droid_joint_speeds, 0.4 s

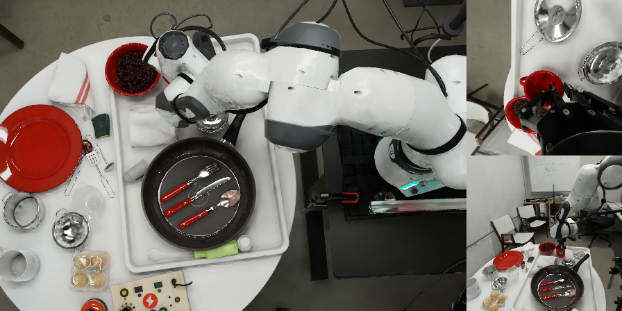R joints -4 56 -21 -106 35 160 -62, 545 -290 66, 3 -10 -99, -23 97 -10, 29. Camera 444 244 1497, -2 -22 -98, -100 8 0

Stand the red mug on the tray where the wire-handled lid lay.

[0.14, -0.27, -0.15, -0.21, -0.01, -0.10, 0.00, 0.67]
